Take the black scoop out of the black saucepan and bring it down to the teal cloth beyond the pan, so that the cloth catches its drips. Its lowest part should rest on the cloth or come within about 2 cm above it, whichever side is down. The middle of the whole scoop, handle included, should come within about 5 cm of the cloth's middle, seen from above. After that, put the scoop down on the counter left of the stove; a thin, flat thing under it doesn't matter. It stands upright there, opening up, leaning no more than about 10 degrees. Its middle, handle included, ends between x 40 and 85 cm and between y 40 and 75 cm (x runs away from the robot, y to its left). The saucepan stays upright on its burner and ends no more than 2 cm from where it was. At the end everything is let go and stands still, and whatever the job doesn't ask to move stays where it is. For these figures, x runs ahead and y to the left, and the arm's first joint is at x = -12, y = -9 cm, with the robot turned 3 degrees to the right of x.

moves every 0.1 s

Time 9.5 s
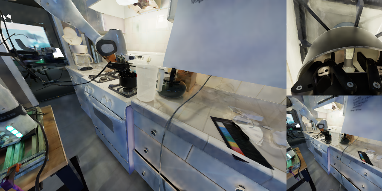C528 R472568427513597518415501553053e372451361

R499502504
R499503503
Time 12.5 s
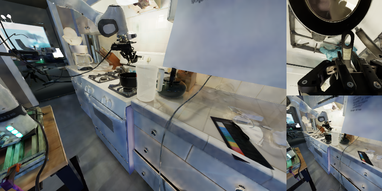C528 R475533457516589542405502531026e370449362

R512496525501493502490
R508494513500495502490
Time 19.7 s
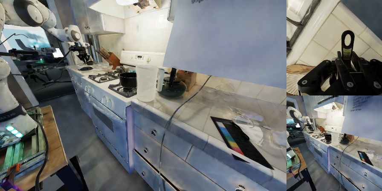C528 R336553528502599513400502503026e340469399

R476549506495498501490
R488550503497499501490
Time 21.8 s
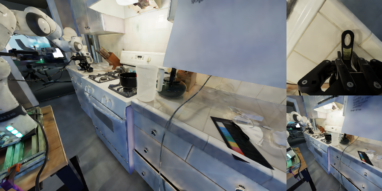C528 R331573529501599511400501502026e339478405

R500501497
hold
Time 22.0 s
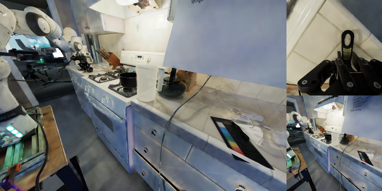C528 R331573529501599511400501501026e339478405

hold
hold
hold
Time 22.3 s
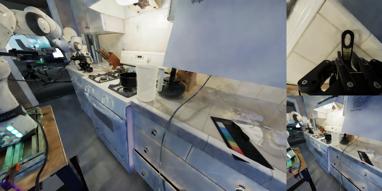C528 R331573529501599511400501501026e339478405

R501500499499500500540
R501500499499500500540
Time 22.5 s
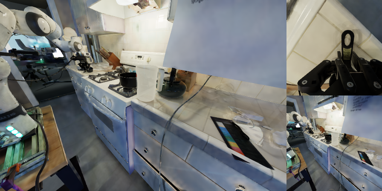C528 R331574528501599510400501501031e339478405

R501500499499500500540
R501495503500500500540
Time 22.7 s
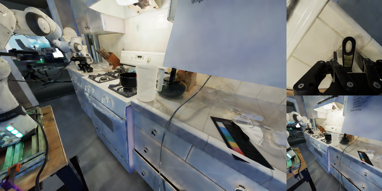C528 R331576527501600509400501501049e339478405

R501480505501500500540
R501468504501500500535
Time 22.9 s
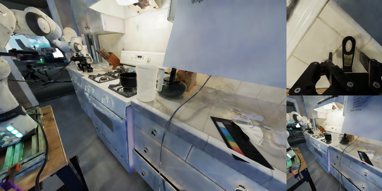C528 R331575527501600509400501501066e339478405

R501451501501500500526
R501438498501500500517
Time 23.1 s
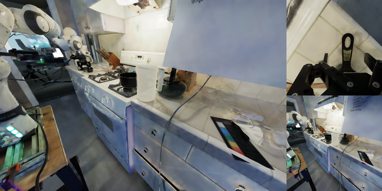C528 R331569527501600509400501501084e339476404

R500433496501500500508
R499433495
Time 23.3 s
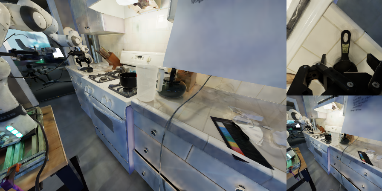C528 R331559527502599510400502502088e339472401

R498445495
R498456496
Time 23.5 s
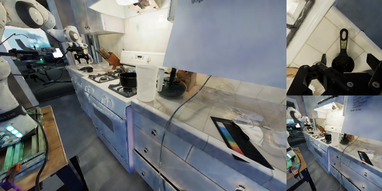C528 R331551525502599510400502502088e339469399

R498474499
R498486501
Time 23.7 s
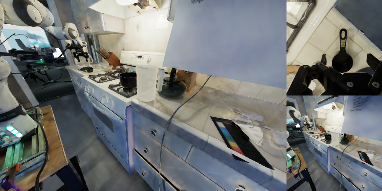C528 R331547525502599510400502502088e339468398

R498494503
R498496504
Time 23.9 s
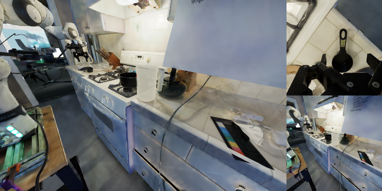C528 R331547524502599510400502502088e339468398

R498496504
R498496504
R498496504
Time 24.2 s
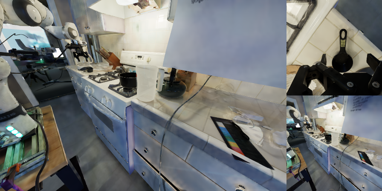C528 R331547524502599510400502502088e339468398

R498496504
R498498504
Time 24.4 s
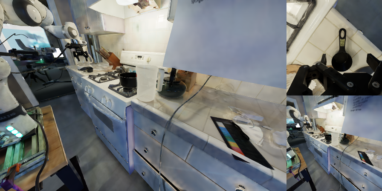C528 R331546525502599510400502502088e339468398

R499501503
R499502503
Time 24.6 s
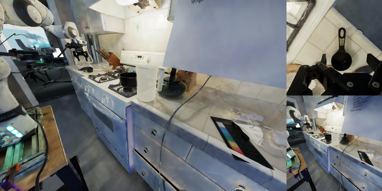C528 R331546525501599510400501502088e339468398

R500502502
hold
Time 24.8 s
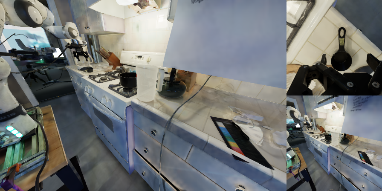C528 R331546526501599510400501502088e339469399

hold
hold
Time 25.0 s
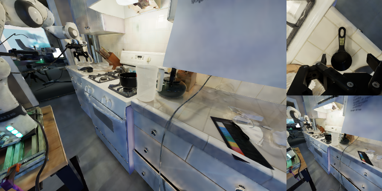C528 R331546526501599510400501502088e339469399

hold
hold
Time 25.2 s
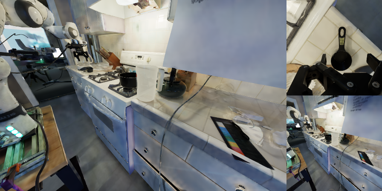C528 R331546526501599510400501501088e339469399

hold
hold
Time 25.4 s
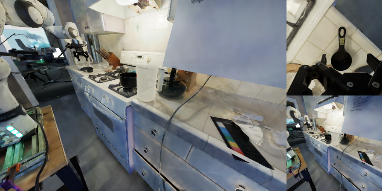C528 R331546526501599510400501501088e339469399

hold
hold
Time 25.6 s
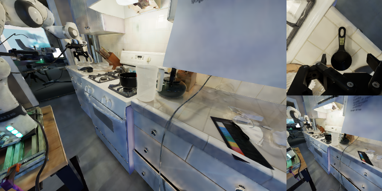C528 R331546526501599510400501501088e339469399

hold
hold
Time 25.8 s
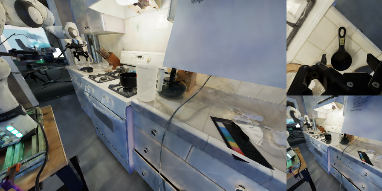C528 R331546526501599510400501501088e339469399

hold
hold
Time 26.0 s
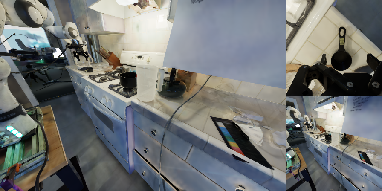C528 R331546526501599510400501501088e339469399

hold
hold
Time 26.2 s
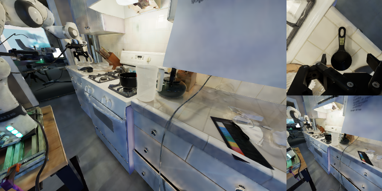C528 R331546526501599510400501501088e339469399

done
